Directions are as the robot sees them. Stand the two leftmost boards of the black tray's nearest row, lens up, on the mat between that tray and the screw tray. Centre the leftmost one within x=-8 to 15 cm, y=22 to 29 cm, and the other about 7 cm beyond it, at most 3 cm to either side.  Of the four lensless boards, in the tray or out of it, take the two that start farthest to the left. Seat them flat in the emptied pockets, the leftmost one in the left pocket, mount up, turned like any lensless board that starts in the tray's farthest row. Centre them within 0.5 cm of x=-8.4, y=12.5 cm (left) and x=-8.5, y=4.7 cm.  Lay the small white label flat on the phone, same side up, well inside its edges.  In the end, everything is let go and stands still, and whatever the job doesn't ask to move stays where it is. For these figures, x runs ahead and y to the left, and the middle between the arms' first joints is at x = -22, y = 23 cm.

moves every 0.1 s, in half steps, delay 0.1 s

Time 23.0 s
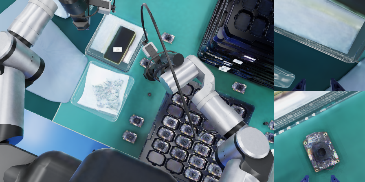C579 R516735322470586540580500560025e565652241 L453720357510600500501500400030e426642297

hold
hold
hold
R490518511
R484540520500502500500
R486546519
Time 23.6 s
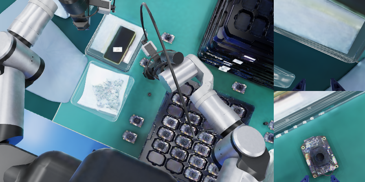C579 R514739324469586541580500559025e562654242 L453720357510600500501500400030e426642297

R492542517
R494528513
R498518508
R502508503500502500475
R503502501500502500475
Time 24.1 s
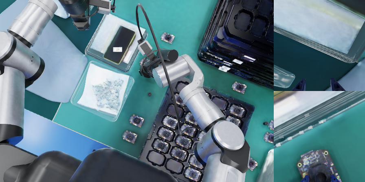C579 R512745327470586541581500559014e553657244 L453720357510600500501500400030e426642297

R502500499500500500487
R503500501500500500487
R503502501500500500487
R503482501
R502464499
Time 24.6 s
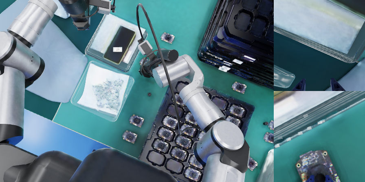C579 R512744327470586540582501558014e554656244 L453720357510600500501500400030e426642297

R499442503
R497432502
R498454504
R497484502
hold
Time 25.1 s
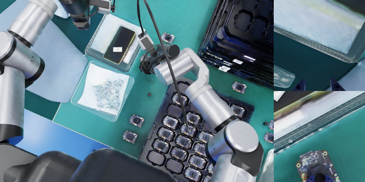C579 R512734327470586541581501558014e560651244 L453720357510600500501500400030e426642297

hold
hold
R504500476
R506500454499498498490
R504504436499494498490
R499502432500494500490
